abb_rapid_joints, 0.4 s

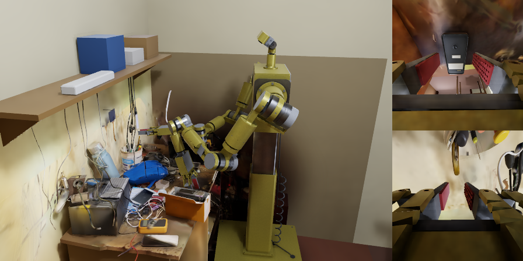R joints -70 106 -150 59 -76 -58 100, 712 -76 223, 99 2 -13, 0 99 11, 29. L joints -119 -94 138 -85 -34 122 -46, 349 247 46, -33 8 -94, -20 -98 -1, 60. Camera 126 1768 928, 13 -93 -34, -99 -14 0
T_ROB_R: MoveAbsJ [-70.0,105.9,-150.1,59.3,-75.5,-58.4,99.9], vmax, fine, tool0;
T_ROB_R: g_MoveTo 29.3;
T_ROB_L: MoveAbsJ [-119.2,-94.1,137.6,-85.2,-34.0,122.5,-45.7], vmax, fine, tool0;
T_ROB_L: g_MoveTo 59.7;

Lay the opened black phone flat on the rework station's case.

T_ROB_R: g_MoveTo 30.5;
T_ROB_L: MoveAbsJ [-118.3,-93.6,138.3,-83.2,-33.0,119.8,-44.4], vmax, fine, tool0;
T_ROB_L: g_MoveTo 61.8;
